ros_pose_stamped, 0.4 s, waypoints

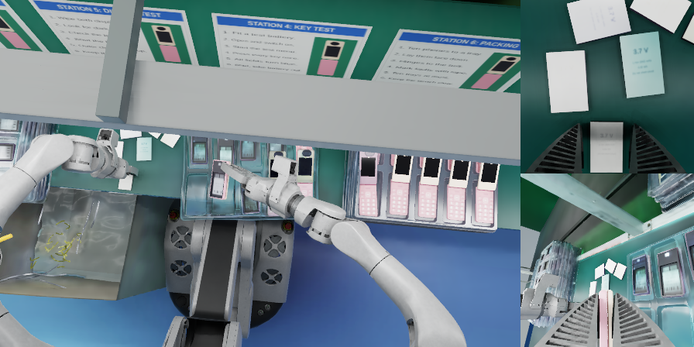R 528 -28 200, 40 76 -51, 11 -59 -80, 16. L 511 315 21, 2 0 -100, 0 -100 0, 59. Camera 346 -137 1328, 15 2 -99, 9 -100 0
right_pose: {position: {x: 0.5284, y: -0.0279, z: 0.1996}, orientation: {x: -0.868, y: 0.045, z: -0.204, w: 0.451}}
right_gripper: {position: 0.0162}
left_pose: {position: {x: 0.5113, y: 0.3147, z: 0.0210}, orientation: {x: 1.000, y: -0.001, z: 0.012, w: 0.002}}
left_gripper: {position: 0.0585}

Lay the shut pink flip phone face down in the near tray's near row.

right_pose: {position: {x: 0.5282, y: -0.0277, z: 0.1995}, orientation: {x: -0.868, y: 0.044, z: -0.204, w: 0.451}}
right_gripper: {position: 0.0000}
left_pose: {position: {x: 0.5109, y: 0.3140, z: 0.0313}, orientation: {x: 1.000, y: -0.001, z: 0.011, w: 0.002}}
left_gripper: {position: 0.0621}
